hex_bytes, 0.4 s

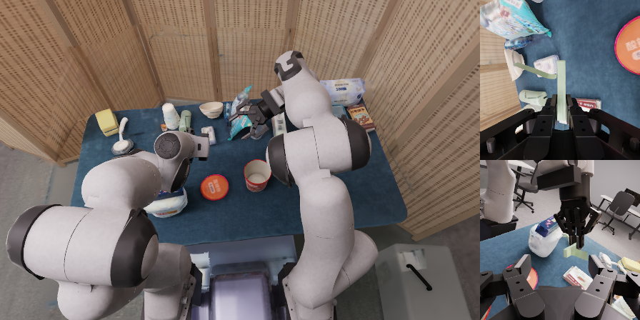R -17 851 614, -83 32 -45, -55 -37 75, 72. L -187 907 577, 4 84 54, -7 54 -84, 10. Camera 1117, -1 87 49, 100 1 0

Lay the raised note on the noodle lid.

7338F2B1B84680E787288802802805800800800FFF
